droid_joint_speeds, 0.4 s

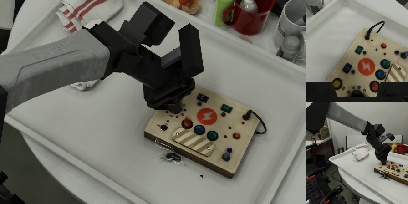R joints -9 142 117 -30 28 33, 560 -147 54, 41 -54 -73, -77 -63 3, 19. Camera 169 -383 817, 41 31 -86, 60 -80 0

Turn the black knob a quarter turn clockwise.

[0.03, 0.16, 0.33, -0.23, 0.10, 0.19, 1.00]
